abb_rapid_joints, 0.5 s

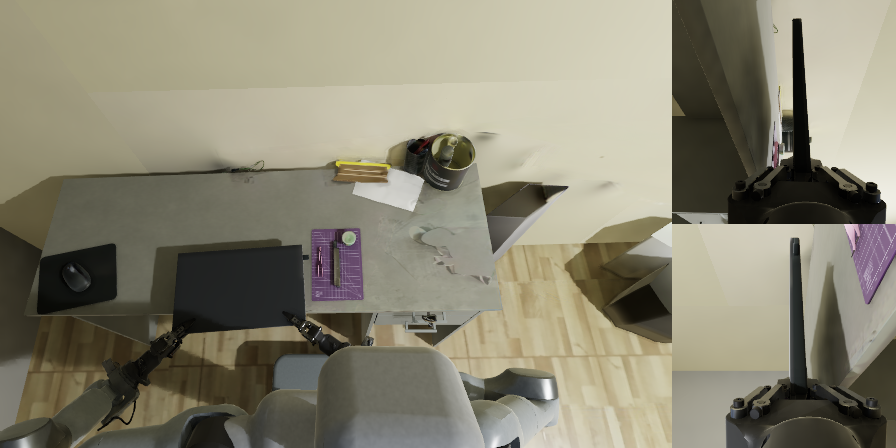R joints -45 50 -55 110 119 25 -20, 301 160 68, 56 83 0, 1 0 -100, 15. L joints 109 -8 -11 -77 -126 19 82, 280 409 68, 72 -70 0, 0 0 100, 15. Camera 47 17 1242, 41 1 -91, 1 -100 -1
T_ROB_R: MoveAbsJ [-44.8,49.8,-55.2,110.4,118.8,25.5,-19.5], vmax, fine, tool0;
T_ROB_R: g_MoveTo 14.7;
T_ROB_L: MoveAbsJ [109.1,-7.7,-10.6,-77.1,-126.2,18.6,82.1], vmax, fine, tool0;
T_ROB_L: g_MoveTo 14.6;

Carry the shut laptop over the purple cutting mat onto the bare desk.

T_ROB_R: MoveAbsJ [-45.5,44.5,-54.6,112.4,120.4,23.6,-22.6], vmax, fine, tool0;
T_ROB_R: g_MoveTo 0.0;
T_ROB_L: MoveAbsJ [114.8,-8.0,-16.4,-82.8,-126.9,15.9,77.7], vmax, fine, tool0;
T_ROB_L: g_MoveTo 0.0;
